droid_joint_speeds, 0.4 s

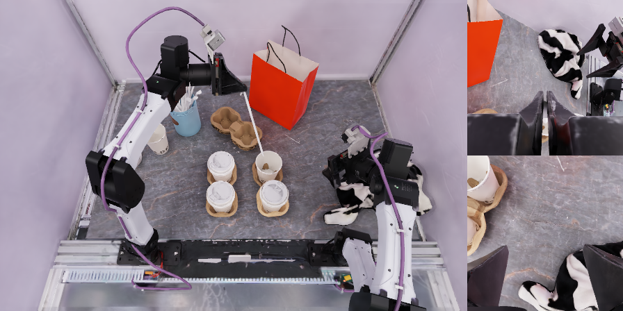R joints -15 43 48 -49 -36 -30, 220 -274 202, 71 41 -57, 51 -86 1, 85. L joints -21 103 103 -16 58 -12, 382 3 365, 17 -98 -13, -88 -21 43, 4. Camera -172 4 953, 49 3 -87, 1 -100 -3

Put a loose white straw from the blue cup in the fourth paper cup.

[0.00, 0.00, 0.00, 0.00, 0.00, 0.00, 0.00, 0.00, 0.00, 0.00, 0.00, 0.01, 0.01, 0.99]
